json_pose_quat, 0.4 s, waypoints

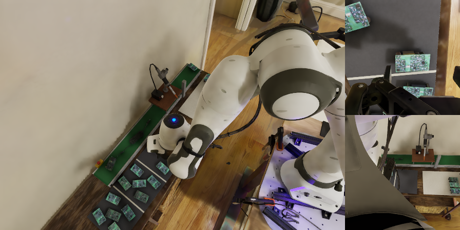R 487 205 72, 2 16 -99, -98 18 1, 88. Camera 311 430 993, 27 -43 -86, -85 -53 0
{"arm": {"position": [0.487, 0.205, 0.072], "rotation": [0.059, -0.636, 0.767, 0.055], "gripper": 0.088}}

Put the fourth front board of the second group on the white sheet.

{"arm": {"position": [0.498, 0.219, 0.056], "rotation": [0.066, -0.640, 0.763, 0.059]}}
